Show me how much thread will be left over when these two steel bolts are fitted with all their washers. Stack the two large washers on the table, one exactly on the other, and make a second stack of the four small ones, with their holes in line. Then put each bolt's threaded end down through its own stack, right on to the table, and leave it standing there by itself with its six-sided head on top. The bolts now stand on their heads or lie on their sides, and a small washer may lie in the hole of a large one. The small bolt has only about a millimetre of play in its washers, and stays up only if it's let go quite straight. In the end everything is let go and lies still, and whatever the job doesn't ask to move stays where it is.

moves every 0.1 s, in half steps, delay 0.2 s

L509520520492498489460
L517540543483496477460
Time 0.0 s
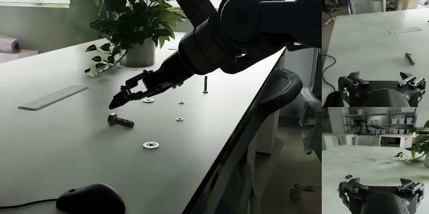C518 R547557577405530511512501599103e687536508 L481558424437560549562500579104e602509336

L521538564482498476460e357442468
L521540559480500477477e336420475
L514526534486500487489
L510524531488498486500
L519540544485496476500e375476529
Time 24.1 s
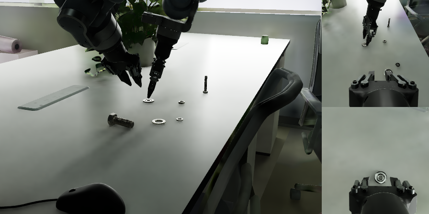C518 R488587542472596500505501600053e580469577 L482564485528572564592499461027e512462378

R499508507
R500510509
R503514505e484478488
R502516504e480474484
R499510507
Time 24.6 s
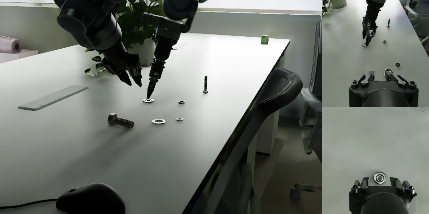C518 R488588542472596500505502600053e579469577 L482564485528572564592499461027e512462378

R498506505
R501506502
R502508499e486480487
R503508501e482476485
R498502505
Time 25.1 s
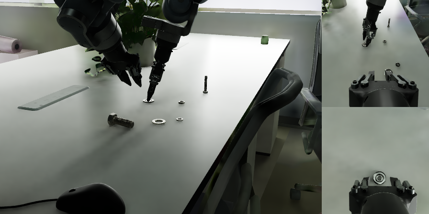C518 R488590542472596500505502600053e577466575 L482564485528572564592499461027e512462378

R498504505
R501506502
R503506501e490486490
R503508501e486484487
R500500500
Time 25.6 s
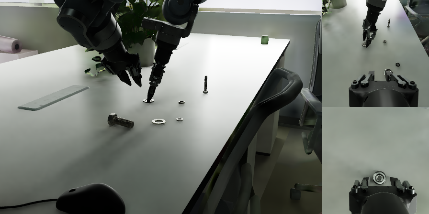C518 R488591543472596500505502600053e574463573 L482564485528572564592499461027e512462378

hold
hold
hold
R501502502500500500476
R500502500500500500476
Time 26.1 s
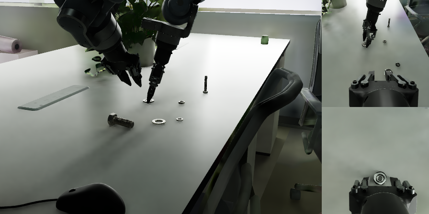C518 R488591542472596500505502600053e573461571 L482564485528572564592499461027e512462378

R500502500500500500483
R502502499500500500494
R502502499500500500494
R502502499500500500494
R504484491500500500504
R508466485
R512466459
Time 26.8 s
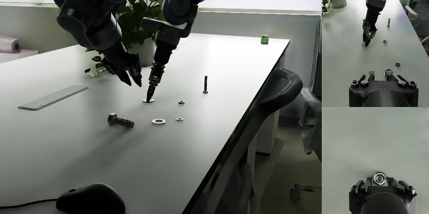C518 R488591542472596500505501600036e573460571 L482564485528572564592499461027e512462378

R515476440
R524488423
R515490448
R512490450
R515492444
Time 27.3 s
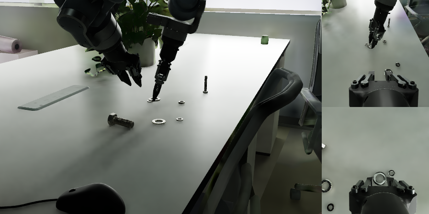C518 R493587531473596500505501600036e572458570 L482564485528572564592499461027e512462378

R521494422
R516496446
R517498447
R518498440
R525498420e487528489
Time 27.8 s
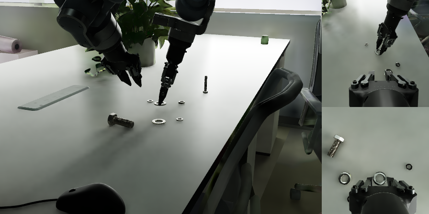C518 R497586519472596501505501600036e569458567 L482564485528572564592499461027e512462378

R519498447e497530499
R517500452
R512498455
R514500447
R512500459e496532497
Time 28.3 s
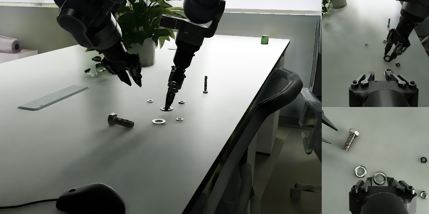C518 R502586505472596501506501600036e567463565 L482564485528572564592499461027e512462378

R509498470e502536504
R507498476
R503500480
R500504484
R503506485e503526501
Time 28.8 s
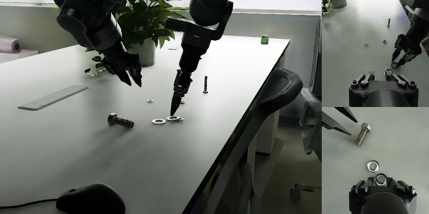C518 R505587497472596500505501600031e565468563 L482564485528572564592499461027e512462378

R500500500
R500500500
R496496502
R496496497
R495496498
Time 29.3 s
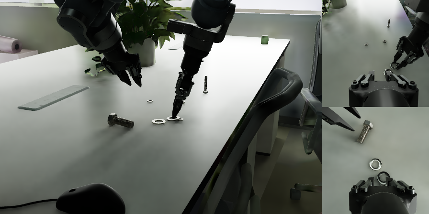C518 R506588496473596500505501600030e565471563 L482564485528572564592499461027e512462378

R495496498e494490494
R496496505501500502517
R496496514503500501517e508506511
R499498514500500500512e512514514
R500504509
R500506512
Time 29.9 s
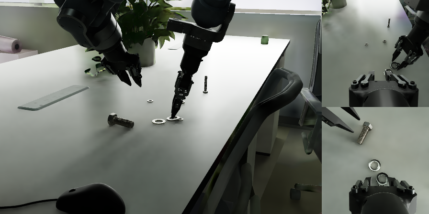C518 R506588497472596501505500600045e565471564 L482564485528572564592499461027e512462378

R500504509
R501508506
R501510502
R501510502
R498508501e504518503
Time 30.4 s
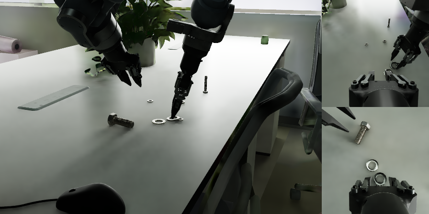C518 R506589498472596500505501600046e567472565 L482564485528572564592499461027e512462378

R498506501e505520504
R500506500
R498502501
R496502502
R496504502
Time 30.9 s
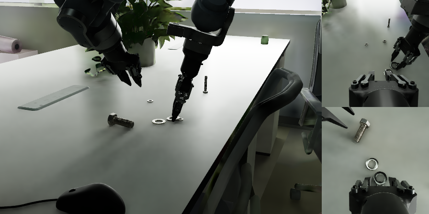C518 R506591498472596500505501600046e568475566 L482564485528572564592499461027e512462378

R498504501
R498504501
R500506500
R500500500
R500500500
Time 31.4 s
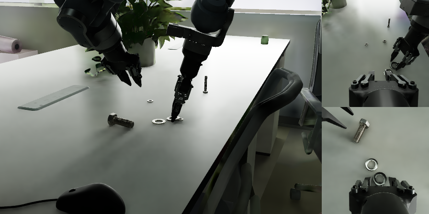C518 R506591498472596500505501600046e568476566 L482564485528572564592499461027e512462378

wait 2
R500502500500500500483
R500502500500500500483
R500502500500500500487
R502502499500500500494
R502502499500500500494
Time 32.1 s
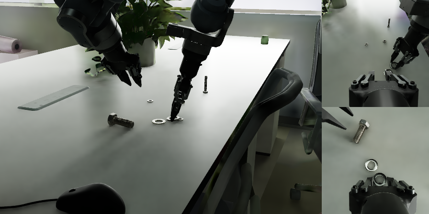C518 R505591499472596500505501600036e568476566 L482564485528572564592499461027e512462378

R502502499500500500494
R502496499499500503504
R500488500501500506500
R500486500500500513500
R496486497501500518500
R504494498500500509500
R505498497
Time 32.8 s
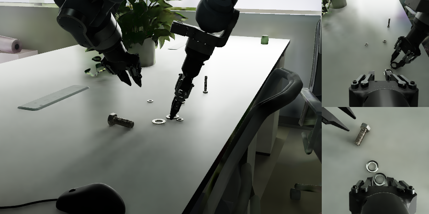C518 R505589498465594501505501600036e568476567 L482564485528572564592499461027e512462378

R498496501
R496496502
R496496502e505506504
R498498501e505506504
hold
hold
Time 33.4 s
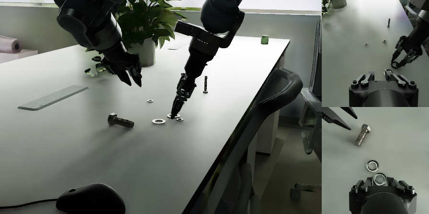C518 R505589498463593501505501600036e569476567 L482564485528572564592499461027e512462378

hold
R483498493
R470498487501498502500
R466498484
R475502488
R479502491e499520494
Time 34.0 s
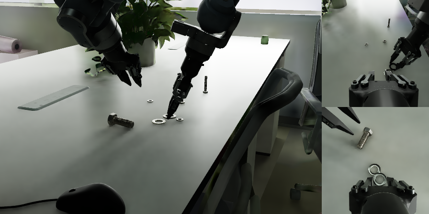C518 R502589496462593501504501600036e568477566 L482564485528572564592499461027e512462378

R483502493e501524497
R485504494
R485504494
R485502492
R487502493
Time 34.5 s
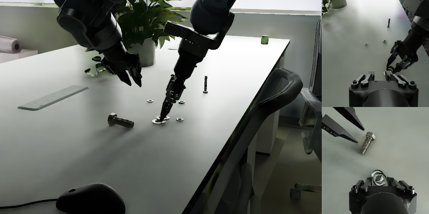C518 R497589494462593501504501600036e567480564 L482564485528572564592499461027e512462378

R494502497
R499504498e506518503
Re507518505
hold
hold
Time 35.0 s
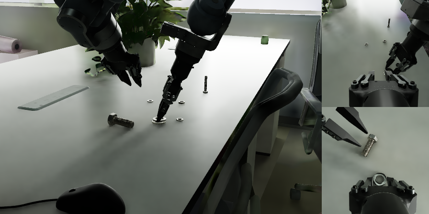C518 R496590493462593501504501600036e566482562 L482564485528572564592499461027e512462378

hold
R496500502
R494500501
R496500500
hold
hold
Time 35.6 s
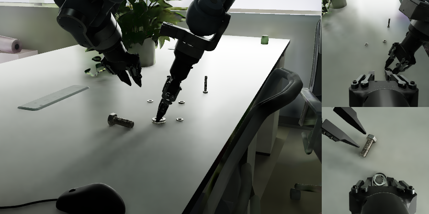C518 R495590494462593501504501600036e566483563 L482564485528572564592499461027e512462378

hold
R502500495
R502500495
hold
hold
hold
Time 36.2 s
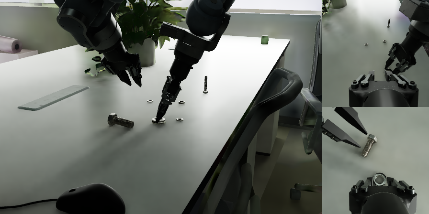C518 R495590493462593501504501600036e566483562 L482564485528572564592499461027e512462378

hold
R500500500500500500514
R500500500500500500509
R500500500500500500506
hold
hold
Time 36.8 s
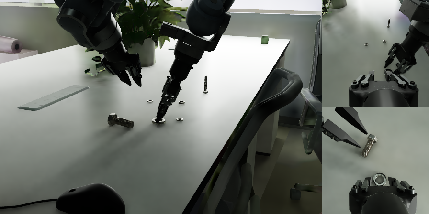C518 R495590493462593501504501600045e566483562 L482564485528572564592499461027e512462378

hold
R500484500
R501470502
R526464511500500496486
R549470519500500491486
R542480514499500494489e525502530
R534492511499500494500e524510523
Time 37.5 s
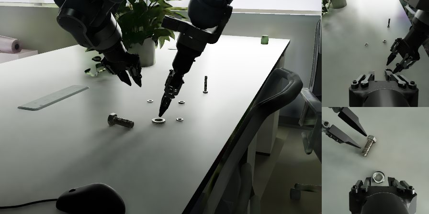C518 R499585494465594501505501600038e567480565 L482564485528572564592499461027e512462378

R538504511499500494500
R536506512499500494500
R531504511
R526506511500500496500
R517504507
